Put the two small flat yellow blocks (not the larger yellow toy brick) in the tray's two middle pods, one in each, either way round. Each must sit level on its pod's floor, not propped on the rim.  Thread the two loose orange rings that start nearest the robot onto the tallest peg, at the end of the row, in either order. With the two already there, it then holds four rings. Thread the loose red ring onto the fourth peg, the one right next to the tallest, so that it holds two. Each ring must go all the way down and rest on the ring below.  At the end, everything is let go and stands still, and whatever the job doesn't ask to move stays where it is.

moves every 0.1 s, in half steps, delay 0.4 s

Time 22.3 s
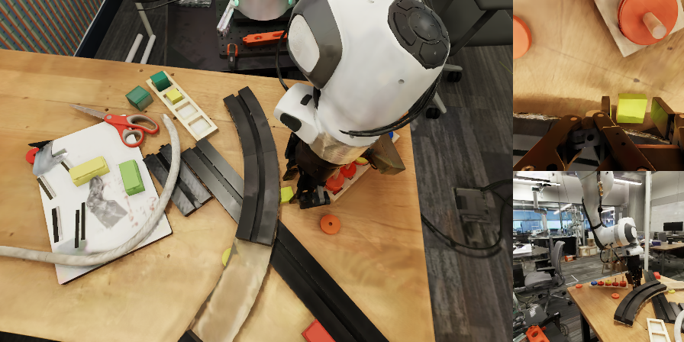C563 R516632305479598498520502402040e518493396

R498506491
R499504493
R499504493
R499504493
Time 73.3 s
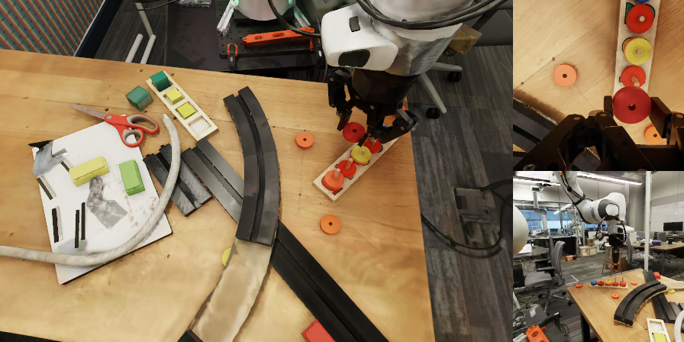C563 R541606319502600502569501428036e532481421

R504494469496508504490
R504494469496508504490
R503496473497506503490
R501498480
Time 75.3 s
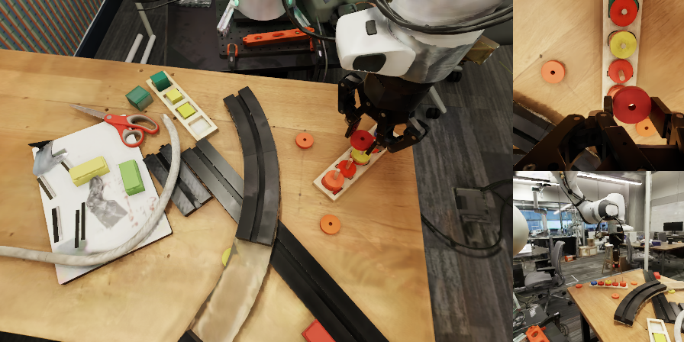C563 R543605315500600500566500425036e536484419

R495554494496500504490
R496548493496500504490
R498538491
R496534493
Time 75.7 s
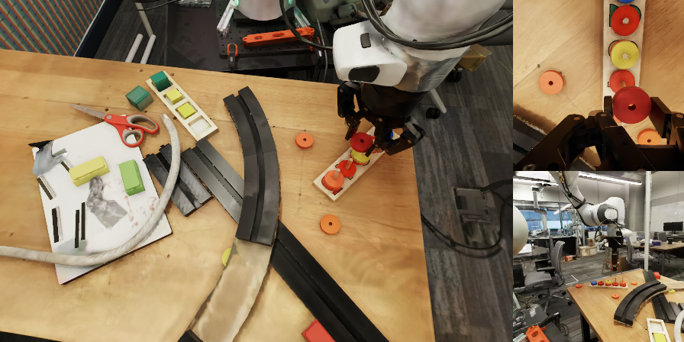C563 R544612317501600502566501425036e538485418

R496532493
R498528491
R498526491
R498522491496498501490
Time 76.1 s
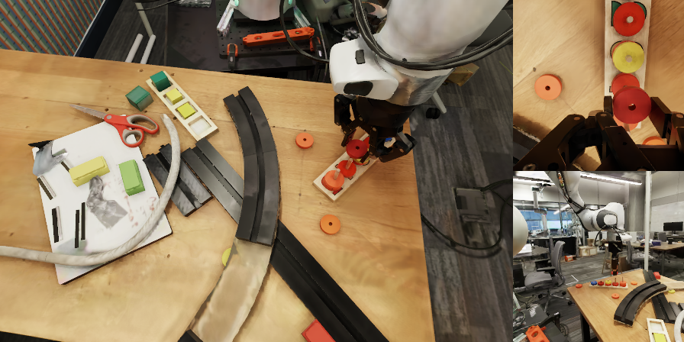C563 R544616317501600502566501425036e540487416

R498520491496498501490
R498518491494498503490
R498516491494498503490
R498516491
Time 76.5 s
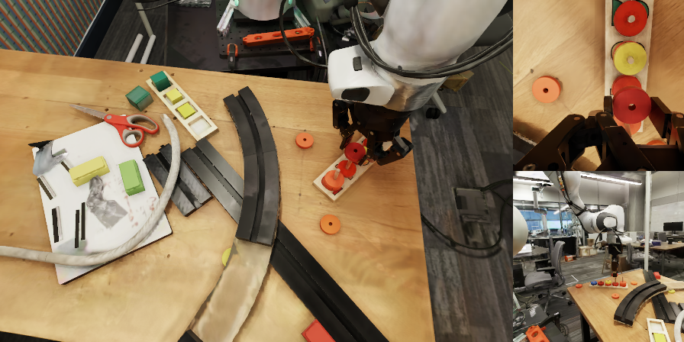C563 R544618317501600502566501425036e541488415

R497516494
R497516494
R497516494
R497516497
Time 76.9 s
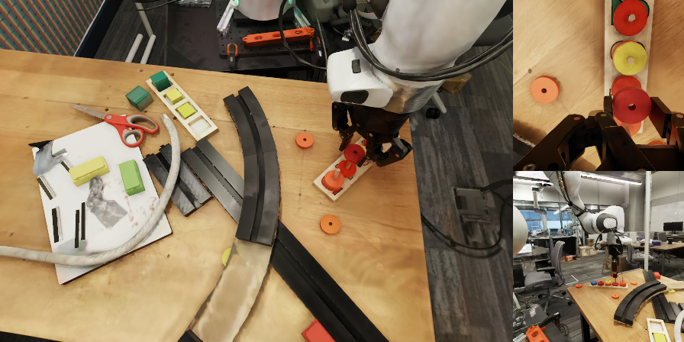C563 R544619316501600502566501425036e541489415

R496512498
R497508500
hold
hold
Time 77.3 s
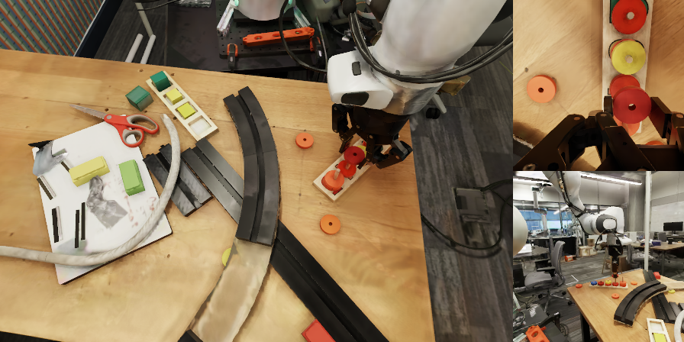C563 R544620316500600500566500425036e542489414

R501498501
R501500501
hold
R501502501
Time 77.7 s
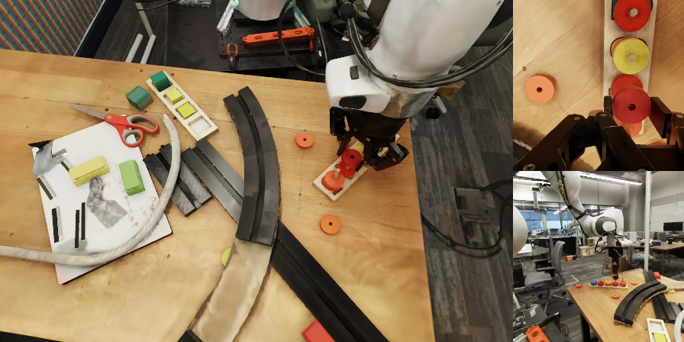C563 R544622316500600500566500425036e543490414

hold
R500504500
R500506500
R500506500
R499504501
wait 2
R500506500
R500510500
R500514500
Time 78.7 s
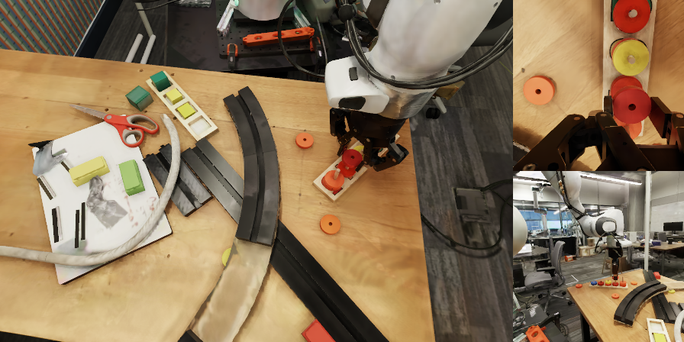C563 R544622316500600500566500425036e543490414

R499516499
R499516499
R500516497
R500514497
R500514497
R502514496
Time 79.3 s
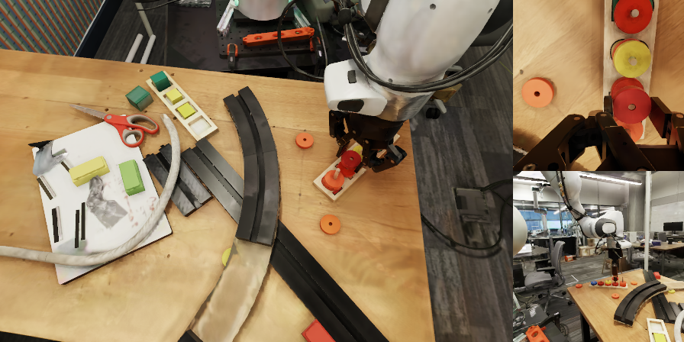C563 R544624316500600500566500425036e543491413

R502514496
R502514496
R500514494
R500512494500500500520
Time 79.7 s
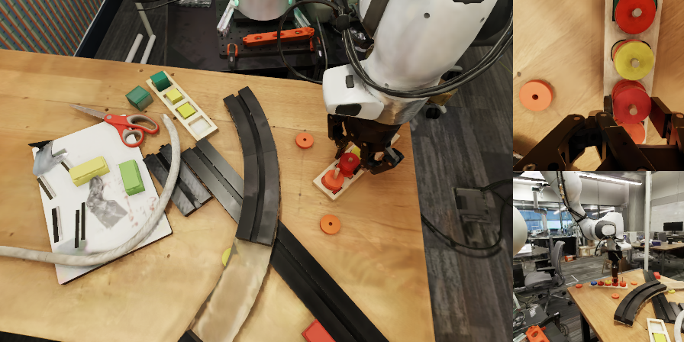C563 R544626316500600500566500425036e544492412

R500510494500500500520
R502506493500500500520
R502502493500500500514
R502500493500500500505
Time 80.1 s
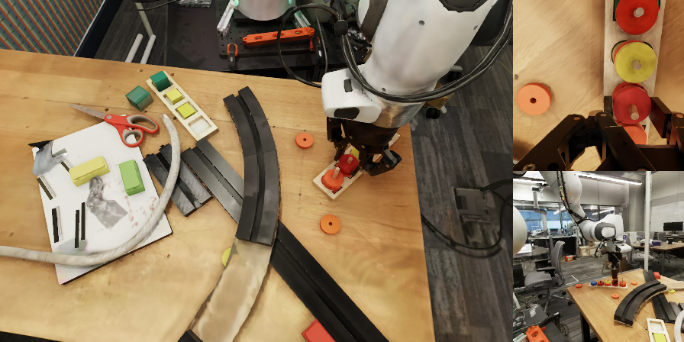C563 R544628316500600500566500425036e544492411

R502498493
R502498493
R502498493
R503500494
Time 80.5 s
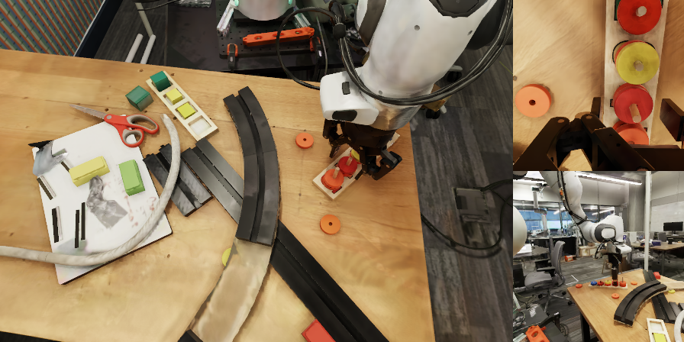C563 R544629316500600500566500425056e545493411

R502500496
hold
hold
hold
hold
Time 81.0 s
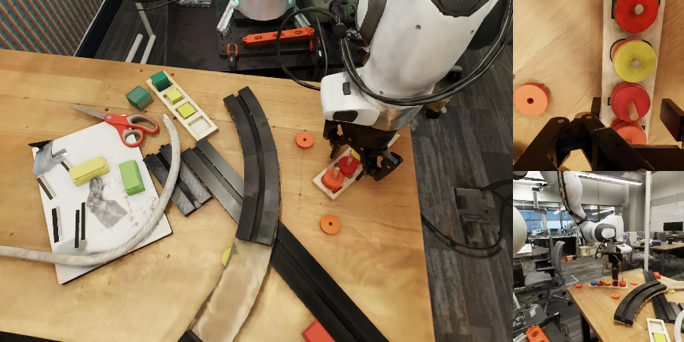C563 R544629316500600500566500425056e545493411

hold
hold
R503474503
R501448501
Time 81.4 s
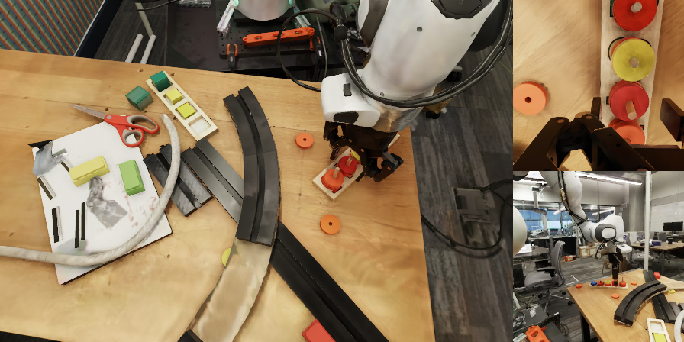C563 R544629315500600500566500425056e545493411

R505410509
R506376519
R526384547
R546408572
R554438592
R554468605
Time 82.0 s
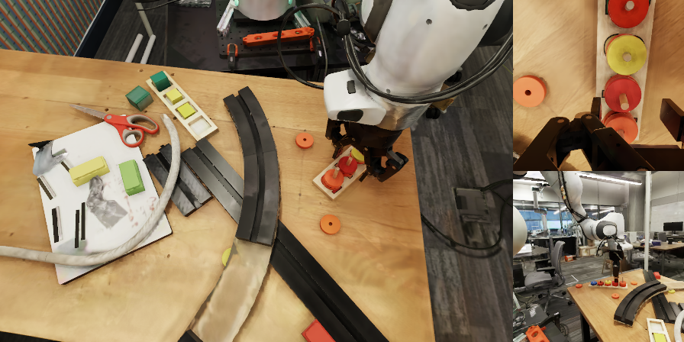C563 R544624314500600500567500426056e544492412

R553486609
R551492607
R552494602
R553494600
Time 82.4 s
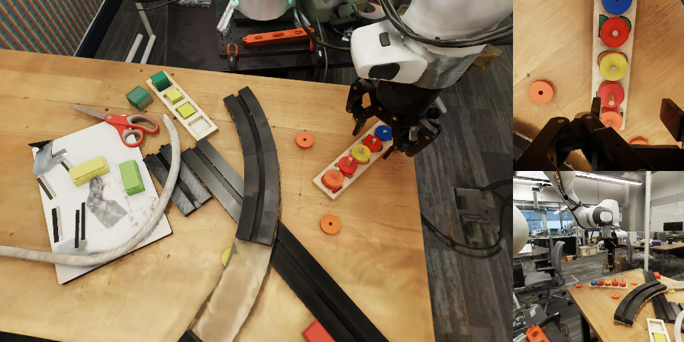C563 R552610320500600499568499427056e538484422

R553496597
R553498597
R555502596
R552504590
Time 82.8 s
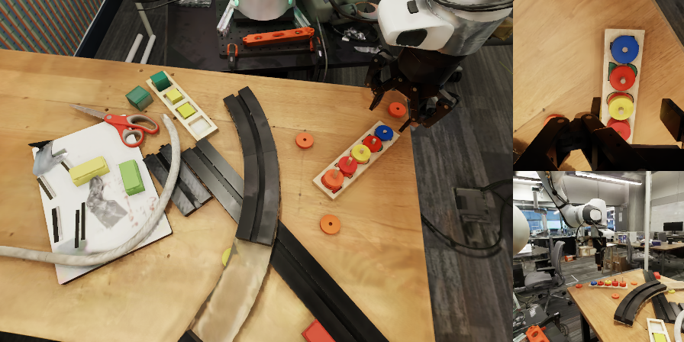C563 R560610331499600501568501426056e535480428

R548514580
R542520567
R535524557
R529524547
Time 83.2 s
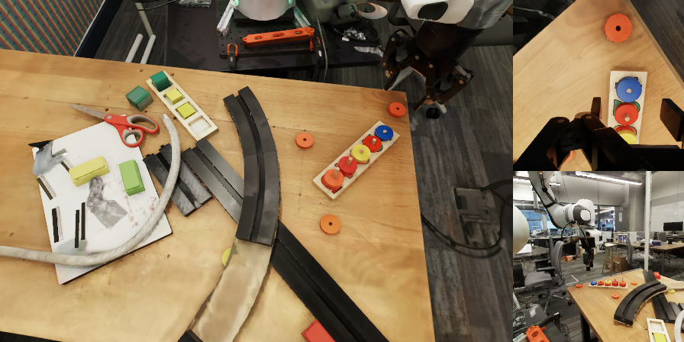C563 R570610344498600501568502426056e531477432

R522526534
R516528523
R511530515
R507530507
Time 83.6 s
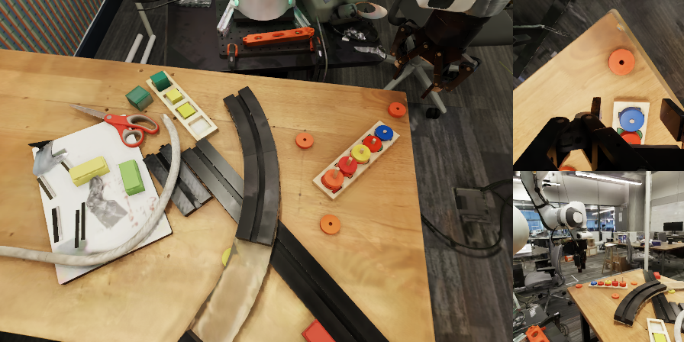C563 R576612352499600501568501427056e530477434

R504530504
R503530503
R503528500
R501522499
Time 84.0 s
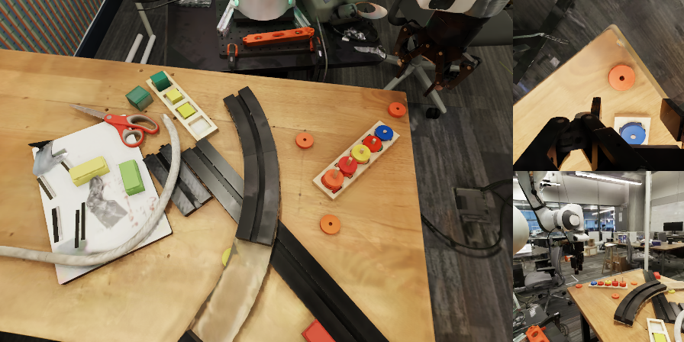C563 R579615354500600501566501425056e533477434

R500514497
R500508497
R500504497
hold
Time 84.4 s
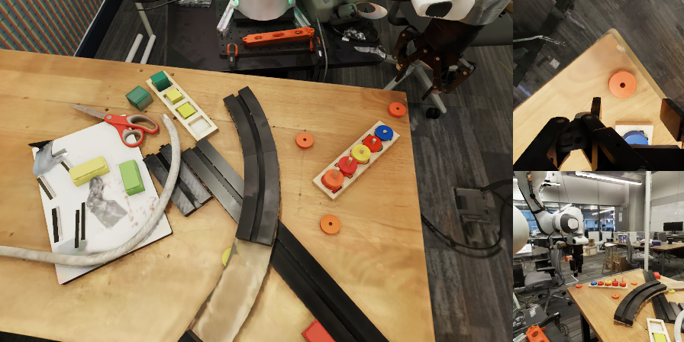C563 R579618355500600501566501425056e536479434

hold
hold
R499504501
R497504503
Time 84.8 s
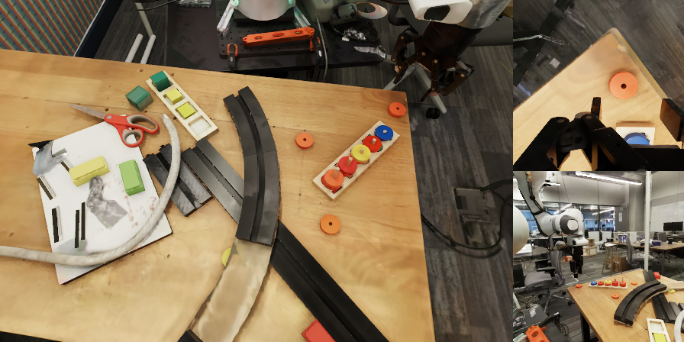C563 R579619354500600501566501425056e537479434

R497502503
R498502504
R498500504
R498500504
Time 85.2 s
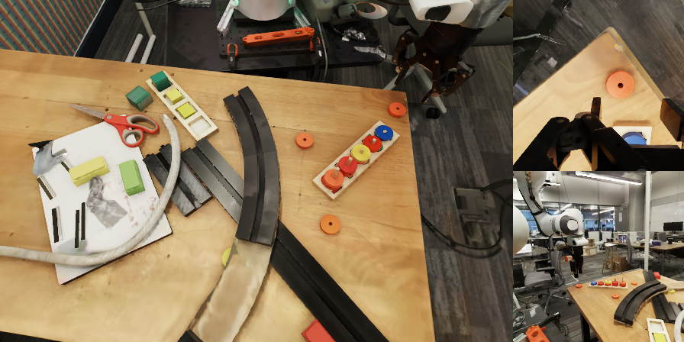C563 R580619354500600500566500425056e537479434

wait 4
R501514501
R501530501
R500546500
R497556497
R495548494
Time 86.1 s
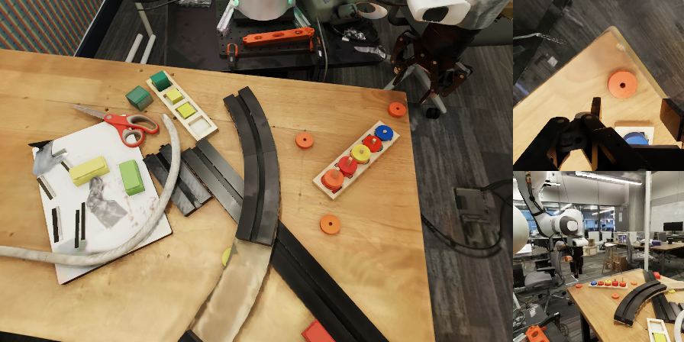C563 R579620354500600500566500425056e538480434

R495544491
R498538491
R499532490
R501528489
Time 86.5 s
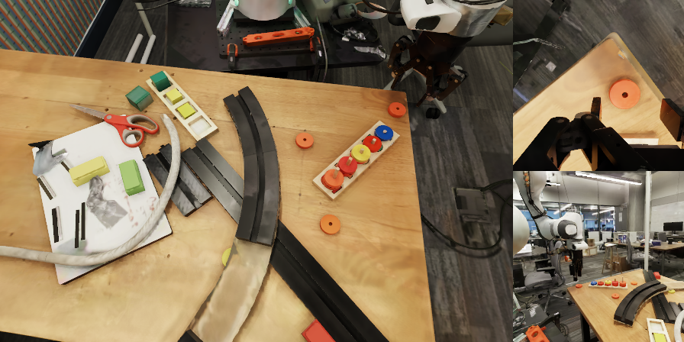C563 R580625355502600500566499425056e541481433

R501526489
R503524489
R505524487
R505524487
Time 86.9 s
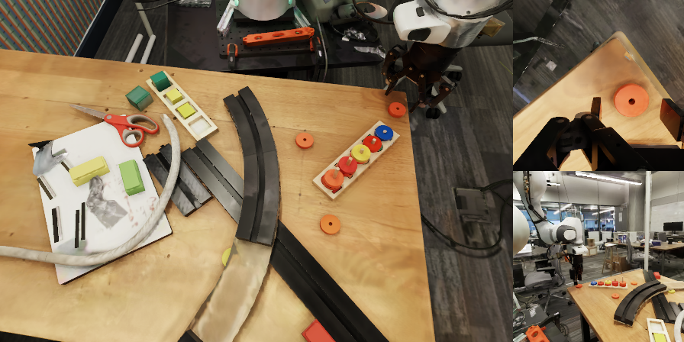C563 R579630356501600500566499425056e545483432

R505520487
R504514486
R505510487
R506506486
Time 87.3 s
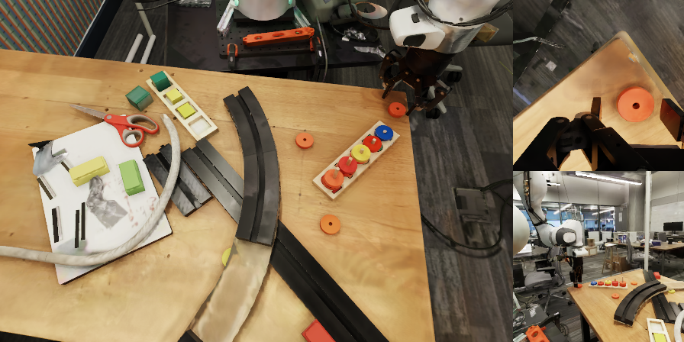C563 R579633356501600500566499425056e546485431

R505506487
R505506487
R505506490
R503504494
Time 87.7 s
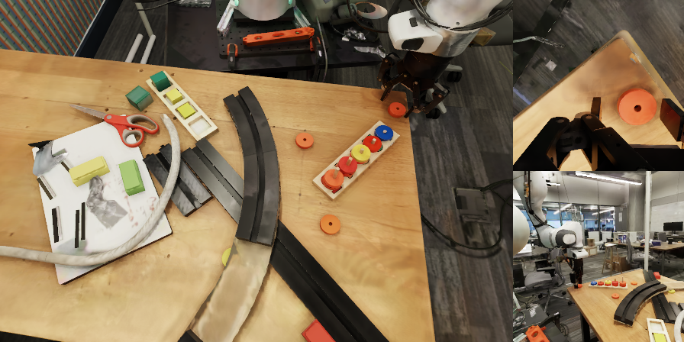C563 R579634356501600500566500425056e548486430

R501504499
hold
hold
R500498503
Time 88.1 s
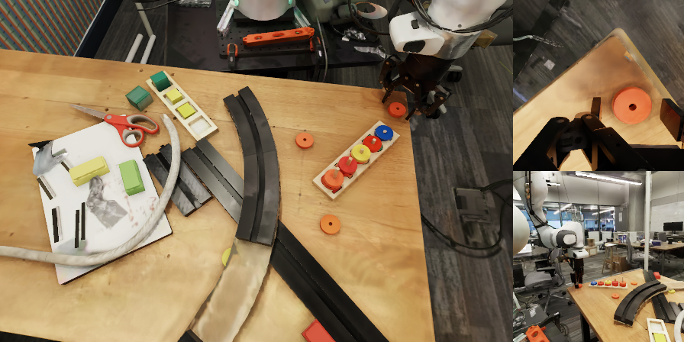C563 R579634354500600499566499425056e549486430

R500496503
R500496503
R500496503
R500496503
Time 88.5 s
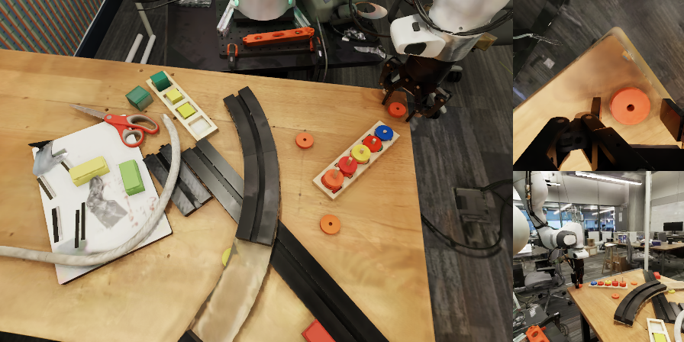C563 R579635354500600499566500425056e550487430

hold
hold
R499496501500500500460
R499496501500500500460
R499496501500500500460
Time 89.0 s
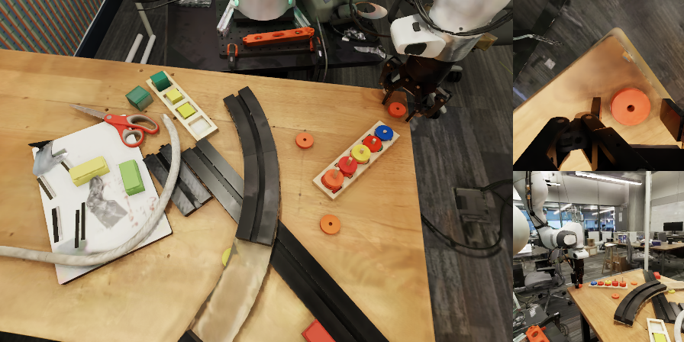C563 R579635354500600500566500425056e550487430

R499496501500500500460
R499496501500500500464
R499498501500500500464
R499498501500500500464
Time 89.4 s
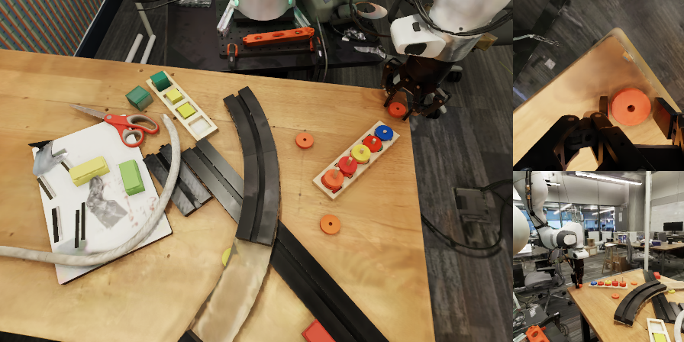C563 R579635354500600500566500425036e549487430

hold
hold
hold
hold
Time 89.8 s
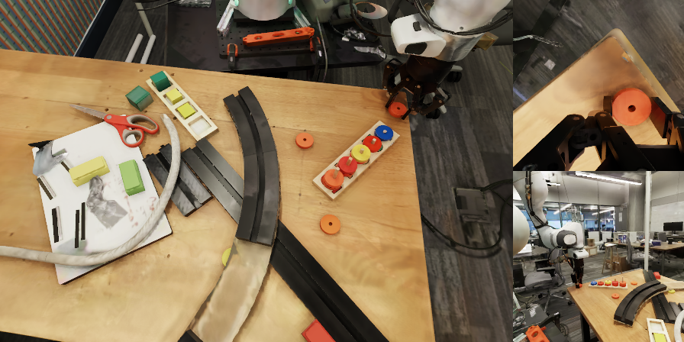C563 R579634354500600500566500425036e549486430

R499492501
R499484501
R499464501
R500448503
R496410501
R492380497
R469372477
R448378458502504496490
R436414444502504496490
